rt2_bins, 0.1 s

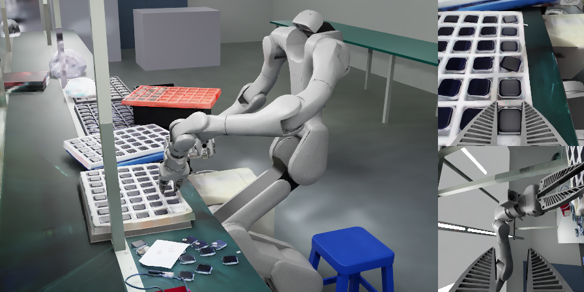R 387 -54 194, 31 88 36, 0 37 -93, 54. L 543 17 68, 0 -58 -82, -100 1 -1, 38. Camera 950 1690 861, -32 -88 -34, -94 34 0

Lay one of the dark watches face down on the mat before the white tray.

0 128 128 128 128 128 128 140 128 128 128 128 128 128 184
